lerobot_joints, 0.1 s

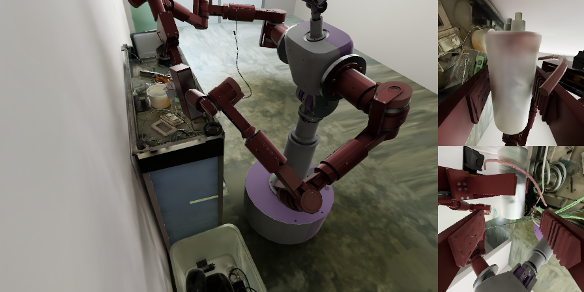R joints 22 76 34 -53 111 97 42, 614 -38 297, -14 67 -73, 6 -72 -69, 55. L joints 0 75 -44 -83 -96 57 -69, 636 5 252, 15 -95 -27, 14 -25 96, 37. Base. Camera 727 802 697, -22 -69 -69, -95 30 0
{"right_j1.pos": 22.3, "right_j2.pos": 75.9, "right_j3.pos": 33.7, "right_j4.pos": -52.9, "right_j5.pos": 110.9, "right_j6.pos": 97.5, "right_j7.pos": 41.9, "right_grip.pos": 59, "left_j1.pos": 0.0, "left_j2.pos": 75.2, "left_j3.pos": -44.4, "left_j4.pos": -83.1, "left_j5.pos": -96.5, "left_j6.pos": 57.2, "left_j7.pos": -68.6, "left_grip.pos": 40, "forward.pos": 0.0, "left.pos": 0.0, "turn_left.pos": 0.0}

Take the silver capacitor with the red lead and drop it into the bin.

{"right_j1.pos": 22.2, "right_j2.pos": 75.9, "right_j3.pos": 33.5, "right_j4.pos": -52.9, "right_j5.pos": 110.8, "right_j6.pos": 97.5, "right_j7.pos": 41.6, "right_grip.pos": 59, "left_j1.pos": 0.0, "left_j2.pos": 75.2, "left_j3.pos": -44.4, "left_j4.pos": -83.1, "left_j5.pos": -96.5, "left_j6.pos": 57.2, "left_j7.pos": -68.6, "left_grip.pos": 0, "forward.pos": 0.0, "left.pos": 0.0, "turn_left.pos": 0.0}
